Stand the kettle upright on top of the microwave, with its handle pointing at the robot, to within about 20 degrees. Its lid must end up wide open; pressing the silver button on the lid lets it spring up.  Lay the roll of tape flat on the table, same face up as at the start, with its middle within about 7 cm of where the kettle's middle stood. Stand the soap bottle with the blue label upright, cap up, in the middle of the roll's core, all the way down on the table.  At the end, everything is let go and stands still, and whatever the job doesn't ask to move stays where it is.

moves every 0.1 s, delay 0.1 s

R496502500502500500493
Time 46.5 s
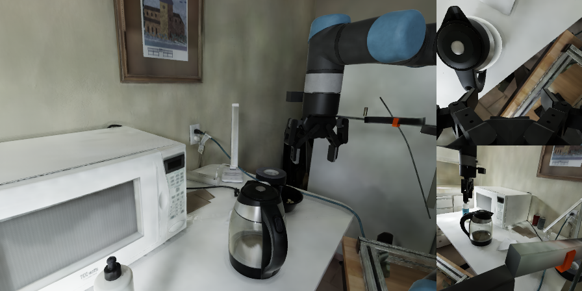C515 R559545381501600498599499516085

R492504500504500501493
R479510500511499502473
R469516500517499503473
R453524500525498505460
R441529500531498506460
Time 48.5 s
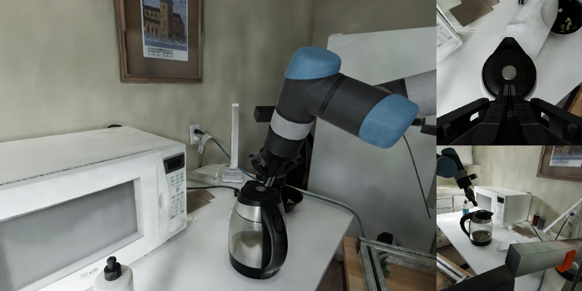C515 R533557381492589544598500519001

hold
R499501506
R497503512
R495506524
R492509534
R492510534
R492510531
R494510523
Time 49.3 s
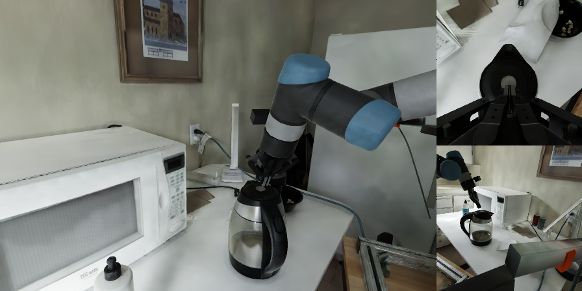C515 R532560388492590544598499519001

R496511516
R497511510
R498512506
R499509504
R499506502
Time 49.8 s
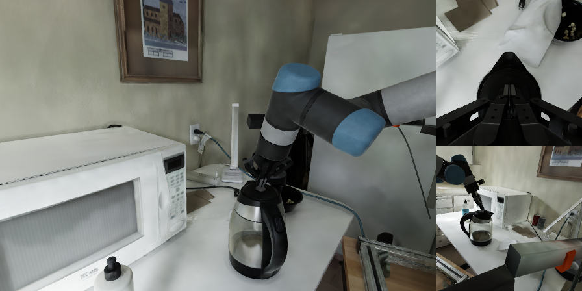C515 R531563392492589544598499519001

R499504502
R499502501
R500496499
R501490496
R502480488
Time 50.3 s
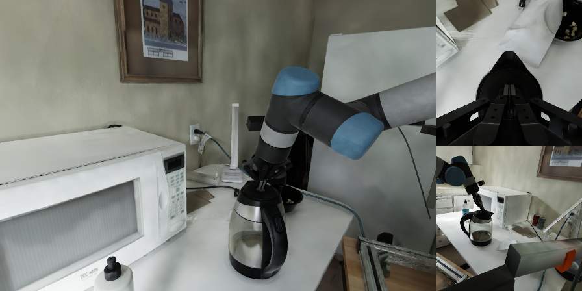C515 R531564392492589544598500519001

R504471480
R506471467501500501533
R509474456501500501533
R510486449501500501540
R511499446500500501540
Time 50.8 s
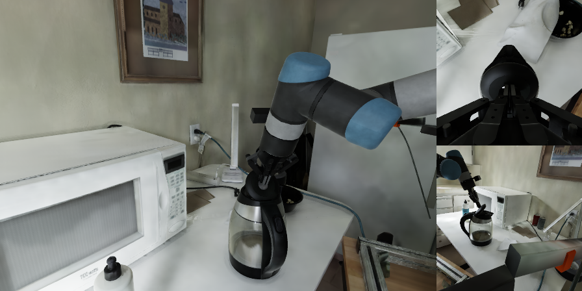C515 R532558385492589544598500519007

R511512447500500500540
R511522449500500500535
R509524458500500500528
R508522465500500500527
R505515477501500500517
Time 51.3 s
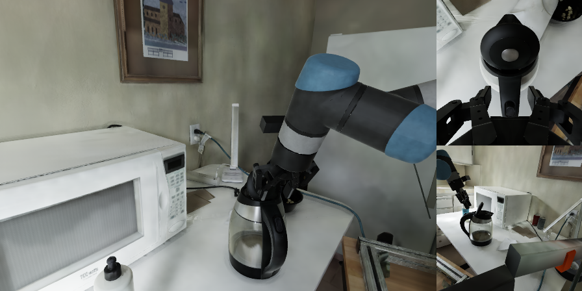C515 R535562370492589544598500519056

R503509486501500501507
R501504493
R501501496
hold
hold
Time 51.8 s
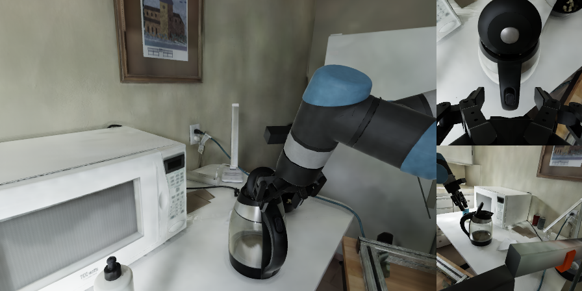C515 R536565365492589544598500519068

hold
hold
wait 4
R499504503
R499509505
R498520510
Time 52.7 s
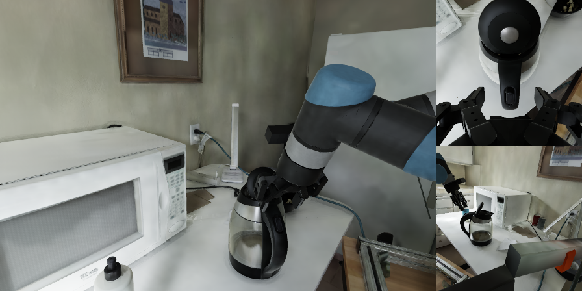C515 R536565365491589545598501519068

R498530514499499499500
R497536517499499499491
R497539518499499499491
R498535516500499499485
R498530514500500500485
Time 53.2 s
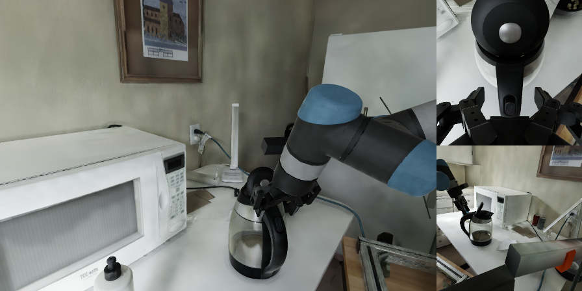C515 R535573369491589545598500520065

R498521513500500500486
R498513512500500500488
R498507512499500500492
R498503511499500500494
R499502509
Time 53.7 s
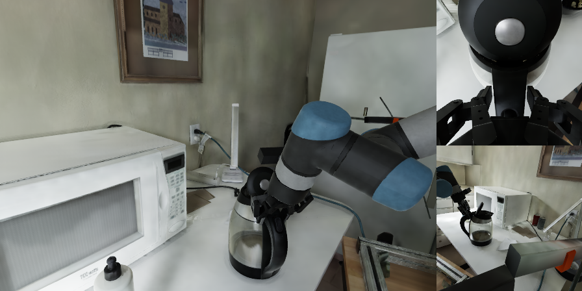C515 R535578373491589545598500520048

R499501506
R499500504500500500460
R499500503500500499460
R499500502500500499460
R499500502
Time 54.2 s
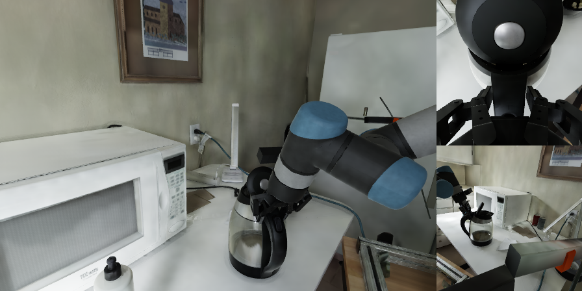C515 R535578374491589544598500520041

R500500501500500500465
R500500501500500500466
R500500500500500500466
hold
R500493500
R500485500
R500464501
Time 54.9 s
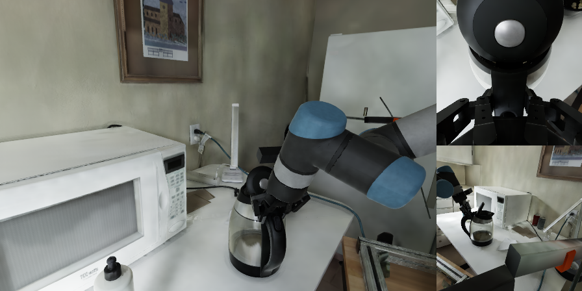C515 R535578375491589544598500520035

R499444501500499500490
R498420504500494500490
R497403506500490501490
R496391508501484501490
R495384510501480501490
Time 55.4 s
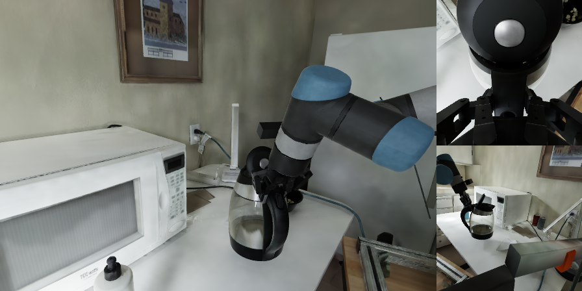C515 R534562375490590543597499524035

R494380512501477501490
R494379512501476501490
R493378513501475501490
R492378513501474501490
R483381517501474501490
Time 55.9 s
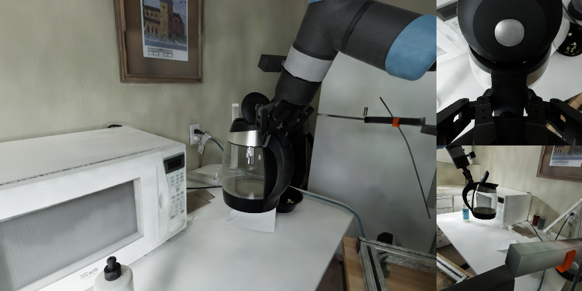C515 R532528379480590540589500545035

R474384520501473501490
R456396526501473501490
R441408530501473501490
R424429535500475501490
R411446539500477501490
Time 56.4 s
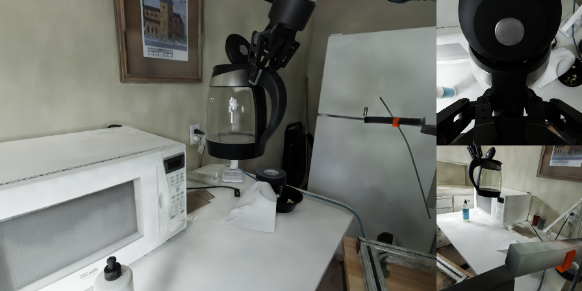C515 R524498385471590534575500566035

R402465541500480501490
R395479541500482501490
R392489541501484501490
R390495541501485501490
R389501540501486501490
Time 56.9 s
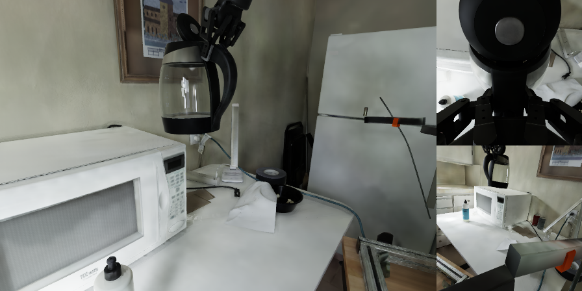C515 R494485398463589526558500582035

R388506540500487501490
R395511536500489501490
R402515533500491500490
R421514525500494500490
R439512519500495500490
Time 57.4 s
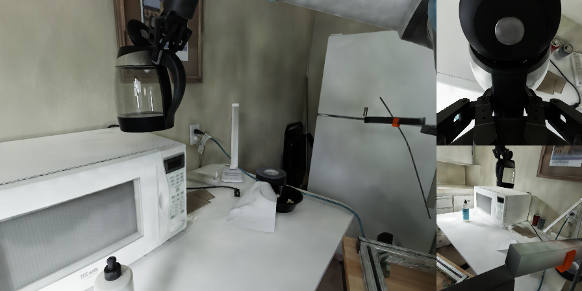C515 R462488411461589521547500588035

R460507511
R476503506
R487500502
R493498500
R496497499
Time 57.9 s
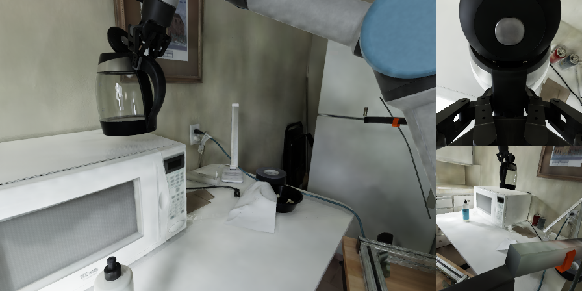C515 R451491415460590520545500589035

R498497499
R499498499
hold
hold
hold
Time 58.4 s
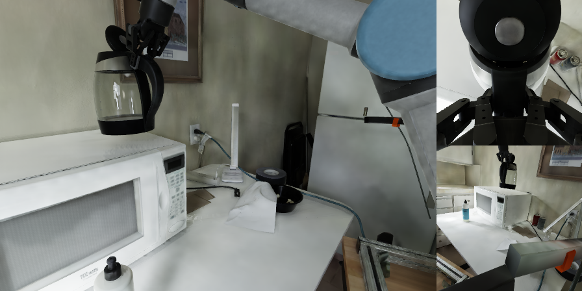C515 R449490415460589519544500590035

hold
R500507501
R498514501
R498518502
R498520502
R499518501
R499516500
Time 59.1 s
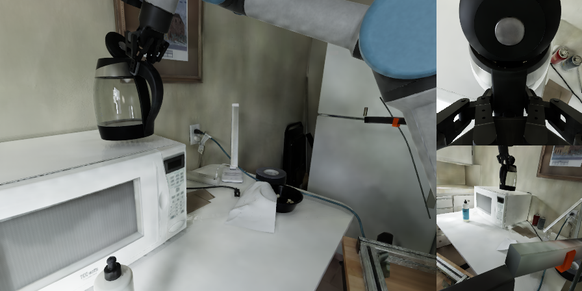C515 R449495415460590519544500590035

R500511500
R500506500
R501503500
hold
R501500499500501501535
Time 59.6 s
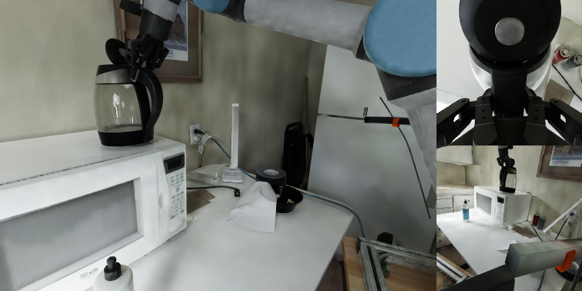C515 R448498415460589519544500590035

R501500499500501500535
R501500500500501500535
R501499500500500500535
R501500500500500500530
R500501500500500500515
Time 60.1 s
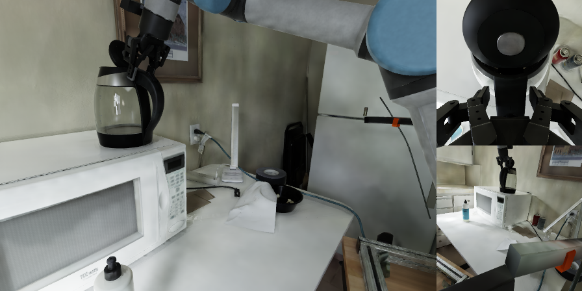C515 R449498415459589520545500590062

hold
R500502500
R500502500
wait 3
R503494499
R506488498
R514471494
R521454491
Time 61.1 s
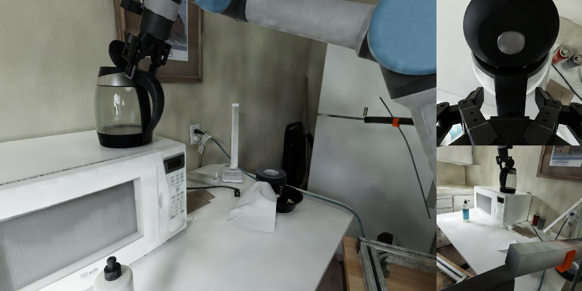C515 R449497415459589520545500590070

R529448492500501500500
R535446494500502499500
R544462504499505498500
R551477514498507497500
R563499529497511496500
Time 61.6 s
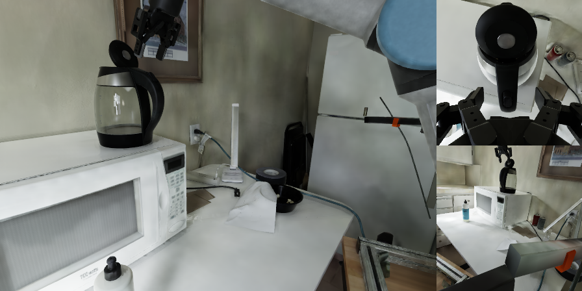C515 R458485413461590520546500589070

R572516541496514495500
R580529550495517494500
R586537555494518493500
R588541558494519493500
R589544560494519492500
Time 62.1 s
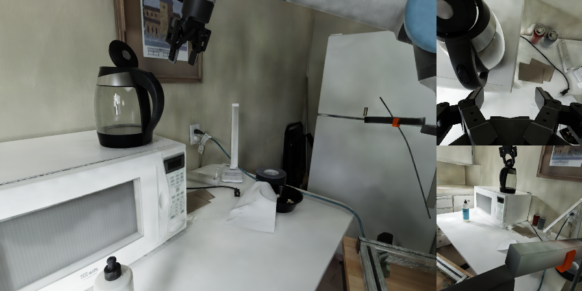C515 R479489425468593521558501581070

R587547562493519493500
R585549564493519493500
R581553565493519493500
R578555567493519494500
R573559569494518494500
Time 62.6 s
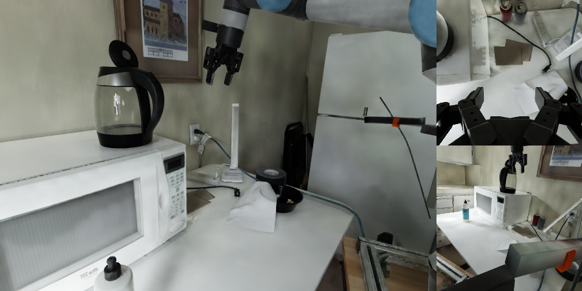C515 R504503443480596519573502568070

R570562570494518494500
R565566572493517495500
R561569573493517495500
R557572575493516496495
R554575576493516496495
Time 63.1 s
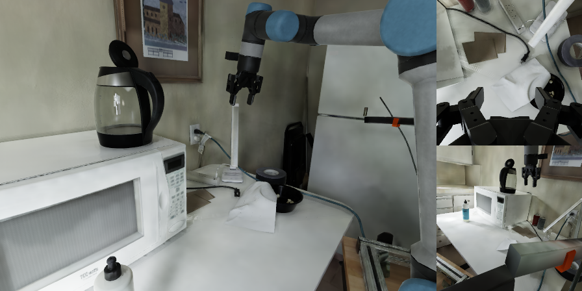C515 R523519462488598516583501555070

R550577576493516496494
R548578576493515496490
R546579577493515497500
R545579577493515497500
R545579578493515497500
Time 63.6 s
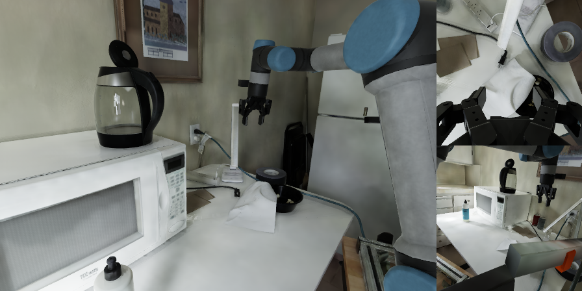C515 R540544486494599510592501540063

R545578578493515497500
R543578575493514497500
R541578573494514497500
R536578565494512497500
R532578559495510498500
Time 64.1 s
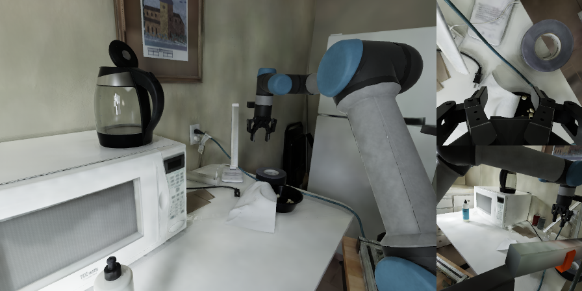C515 R552566508498600504597501525060

R525581549496508498500
R519584542497506499500
R513584534498504499500
R508584528
R505571521
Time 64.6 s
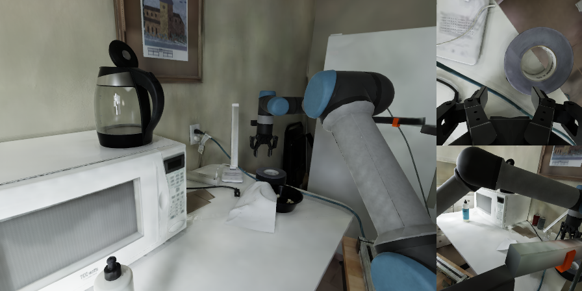C515 R559590523500600500598500518060

R503558516
R503540511
R502525507
R502515504
R502508503
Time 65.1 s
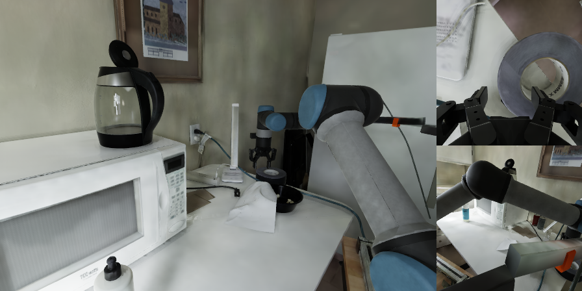C515 R560605527500600500599500517060

R502505502
R501502501
hold
hold
R500497500
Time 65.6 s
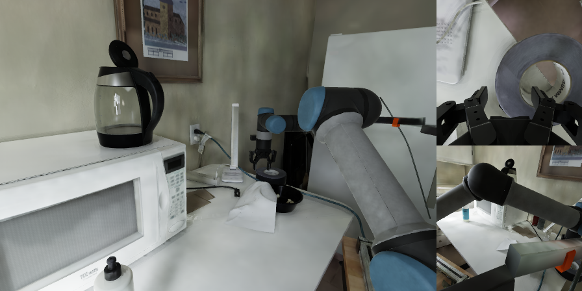C515 R560608528500600500599500517060

R500497499
R500498499
R500498499
R500498499
R500498499
R500498499
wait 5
R498507502
R497514504
R497525504
R497534504
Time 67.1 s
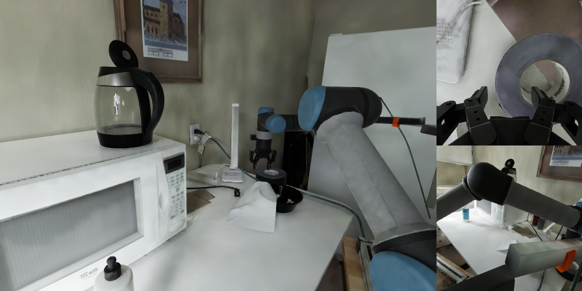C515 R560608527500600500599500517060

R497538503
R498538502
R498531500
R498523500
R498515499500500500460
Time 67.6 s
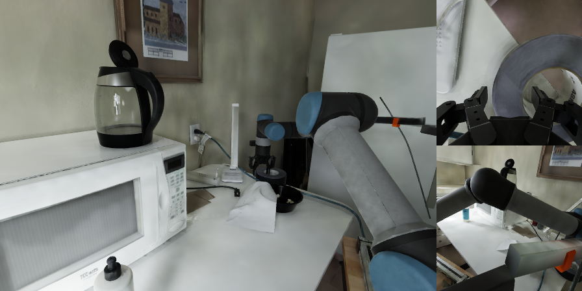C515 R560616529500600500599500517060

R498511499500500500460
R498508499500500500460
R498507499
R498506499499500500460
R499504499499500500461
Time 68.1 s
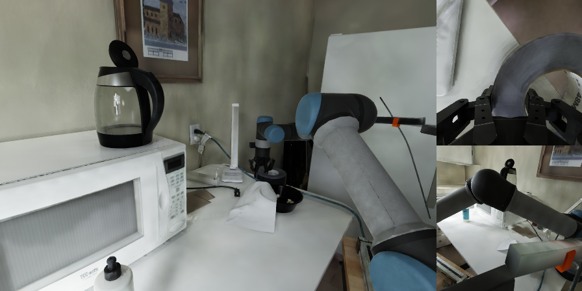C515 R560618529500600500599500517039

R500502497499500500461
R500502497499500500461
R500502497
R500502497
R500502497
R500502497
R500502497
R500502497
R500502497
R500502497
R500502497
R500495496
R500488495
R499468493
R499447492
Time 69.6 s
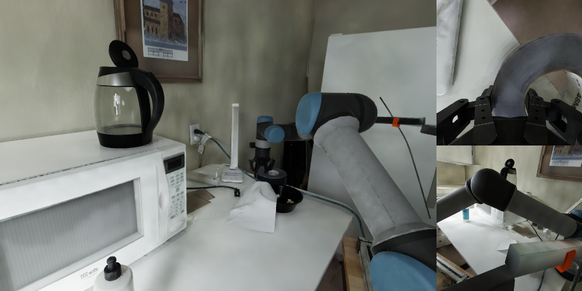C515 R560618528500600500599500517039

R497425488
R496409484501499500490
R492410472501496500490
R490416461501494500490
R485434440501490500490
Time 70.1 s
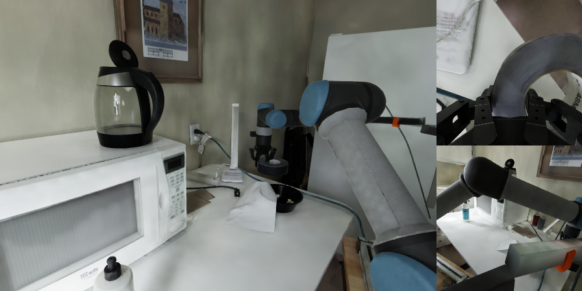C515 R559599523500600499598500518039

R482451423501487500490
R479468408501485501490
R477479399501483501490
R475486393501482501490
R474490390501481500490
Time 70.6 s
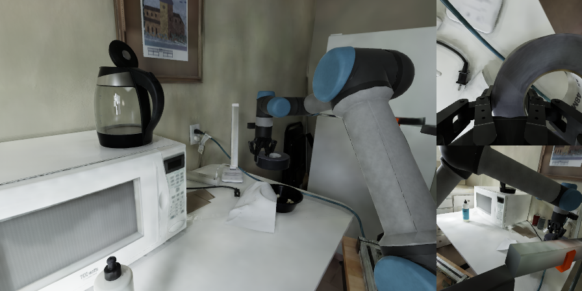C515 R553587500500600498595500530039

R474492388501481500490
R474493388502481500490
R475494387502481500490
R475494388502480501490
R475494388501480501490
